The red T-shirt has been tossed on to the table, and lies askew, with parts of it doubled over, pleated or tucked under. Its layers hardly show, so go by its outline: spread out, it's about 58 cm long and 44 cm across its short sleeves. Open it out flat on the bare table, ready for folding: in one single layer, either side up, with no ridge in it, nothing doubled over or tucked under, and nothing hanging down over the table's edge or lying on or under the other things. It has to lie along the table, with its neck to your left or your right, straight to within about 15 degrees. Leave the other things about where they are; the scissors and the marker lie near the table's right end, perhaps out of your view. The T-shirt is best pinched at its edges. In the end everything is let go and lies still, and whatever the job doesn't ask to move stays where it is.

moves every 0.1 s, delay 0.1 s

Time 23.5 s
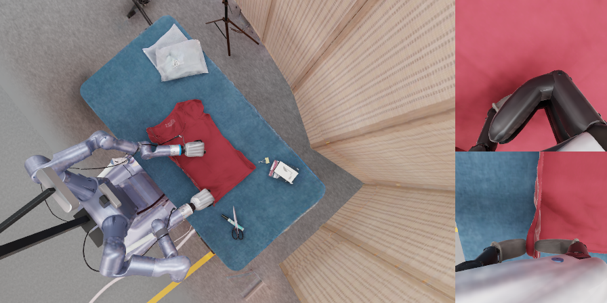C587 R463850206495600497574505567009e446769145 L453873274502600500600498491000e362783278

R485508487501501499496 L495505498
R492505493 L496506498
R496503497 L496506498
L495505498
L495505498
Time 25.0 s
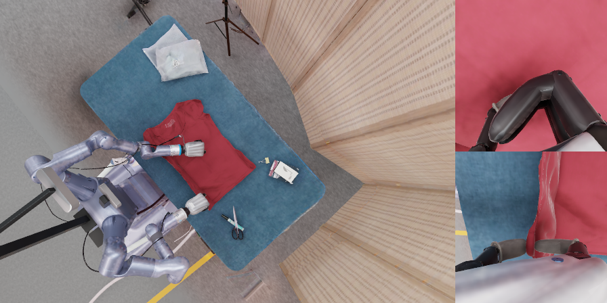C587 R459852203496600498575504566009e443774142 L453873274502600500600498491000e362783278

R491508493 L495505498
R487514490 L495505498
R486516490 L496505498
R488518492500501500496 L496505498
R490519494 L496505498
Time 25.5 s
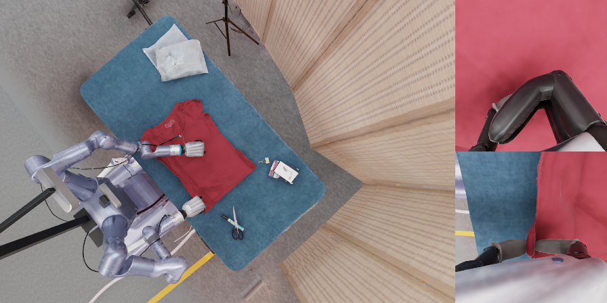C587 R453859198496600497575505566009e440780140 L453873275502600500600498491000e362783279

R494517497 L496503498
R496515498500499500496 L497500498
R497511500 L498497499
R498509500 L500494499
R499505501 L501495500
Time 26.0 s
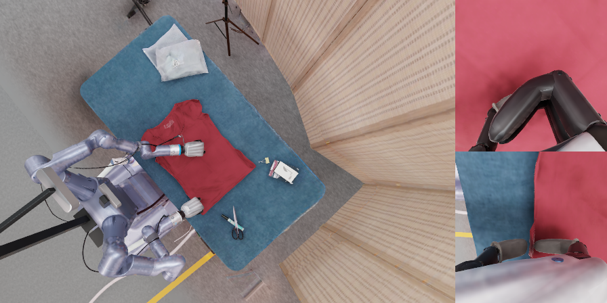C587 R450867195495600496576506565009e437785140 L452873274500600500600500491000e362782279

R500501502 L502496500
R501498502 L502497501
R502498502 L502497502
R502498502 L502497502
R502498501 L502498502
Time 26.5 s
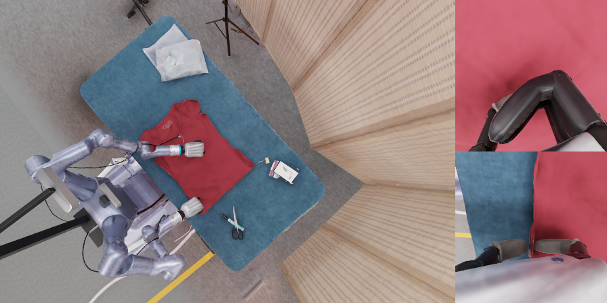C587 R450868195495600496575506566009e436786140 L452872274499600499600501490000e363781280

R501499501 L502498501
L501499501
hold
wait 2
R501498500500501500521 L497491502500500500514
R501497500500501500521 L494482503500501500509
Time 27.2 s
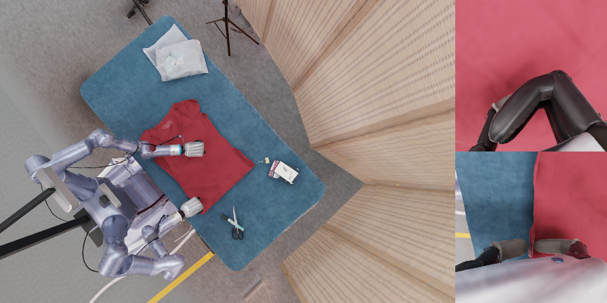C587 R450868196495600497575506566009e436785140 L452871274500600500599500490001e362780281

R500496499500500500536 L491476507500501499513
R500494499500499500528 L488476509500501499510
R502486498499498501521 L478473516500502500519
R503480498499498501511 L469468522500503500516
R506475497499497501511 L462467530501503500519
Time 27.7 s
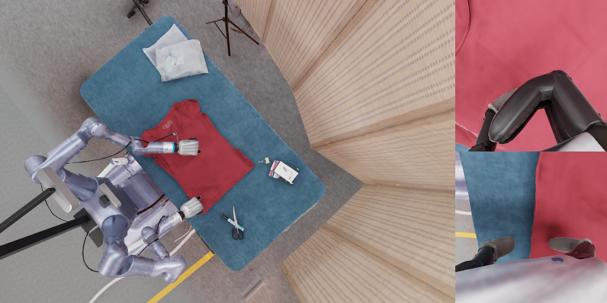C587 R450863196494600497575506566045e438782139 L445859277500600499599500485020e358768292

R507474496499496500508 L459469532501503500514
R512472494499495500507 L456470534501503500515
R515472492500494500506 L453470535501503500511
R522472489500494499506 L451471536501503500514
R525472487499494500505 L450472537501503500511
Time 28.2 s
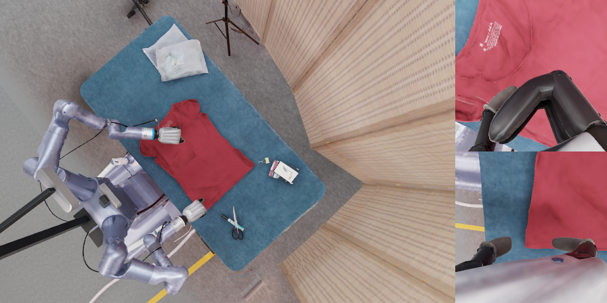C587 R456849193494600497569506572053e443764134 L423844291500600499598499479041e337752307

R530472485498494500506 L449476538502503501513
R534472484499494499506 L448478540503503501510
R529478486499495499505 L457485533503503500510
R523484487498496499500 L468489527504503500507
R511492493499497500500 L484495514502502500505
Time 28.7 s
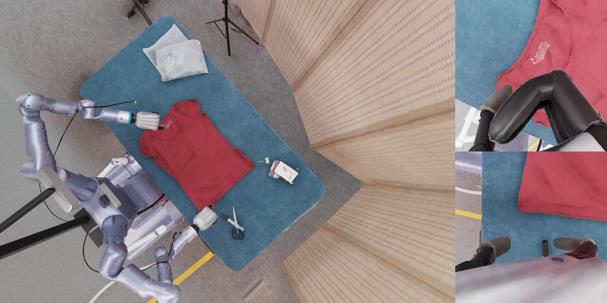C587 R470837187494600496563506577055e441737129 L401833306500600498597499475055e313740310

R504498496 L495498507
R499501499
hold
hold
hold
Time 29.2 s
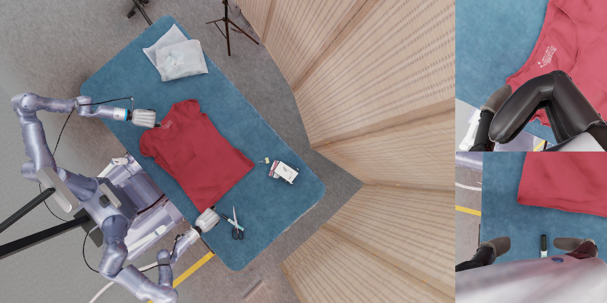C587 R472836186494600496561507579055e440733129 L398832308500600499596500473056e312737309

hold
hold
hold
hold
hold
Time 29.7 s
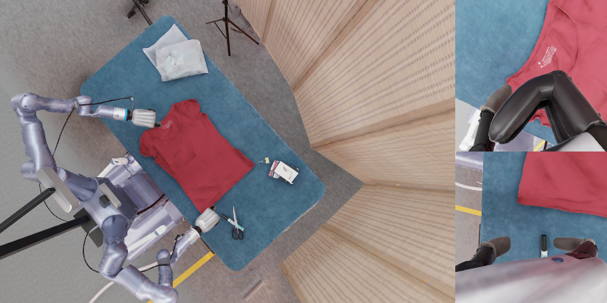C587 R472836186494600496561507579055e440733129 L398832309500600499596500473056e312737309

hold
hold
hold
hold
hold
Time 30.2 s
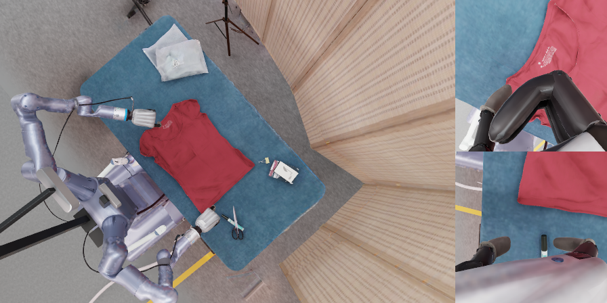C587 R472836186494600495561507579055e440733129 L398832309500600499596500473056e312737309

done
